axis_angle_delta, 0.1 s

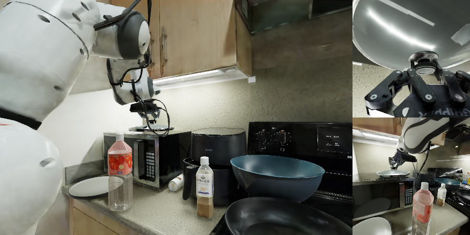R 758 349 299, 61 25 -75, -38 93 0, 41. Camera -39 -291 316, 86 51 0, 51 -86 -1

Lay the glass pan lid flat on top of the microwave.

position: 1.5 0.8 -0.9; rotation: 0.19 0.96 -0.22 0.2; gripper: 0.1
